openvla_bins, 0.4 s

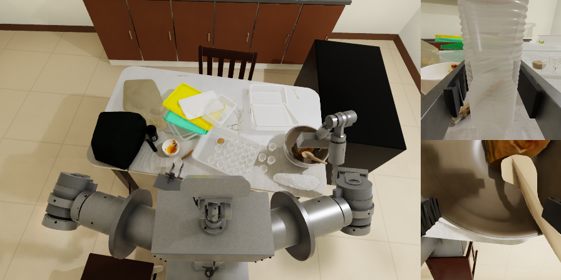R 530 61 1365, -2 48 88, 100 2 1, 96. L -179 139 1402, 32 -86 41, 95 28 -14, 40. Camera 1382, 2 -48 -87

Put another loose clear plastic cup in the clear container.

128 128 128 128 128 128 255 128 128 128 128 128 128 189
